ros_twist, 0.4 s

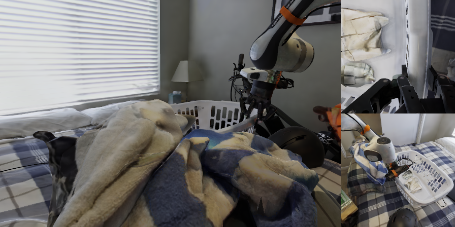R 411 -422 235, 18 -7 -98, -92 35 -20, 32. Camera 454 444 484, 30 -92 -25, -95 -31 1

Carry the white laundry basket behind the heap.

twist: {linear: {x: 0.118, y: 0.030, z: 0.005}, angular: {x: -0.01, y: -0.01, z: -0.05}}
gripper: {position: 0.000}
